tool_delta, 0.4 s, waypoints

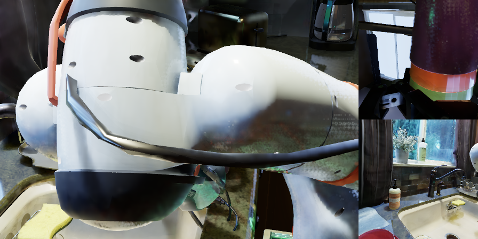R 92 429 975, 60 -5 80, -80 0 60, 77. Camera 545, 0 40 92, 100 0 0

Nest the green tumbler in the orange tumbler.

R498501501500500499512
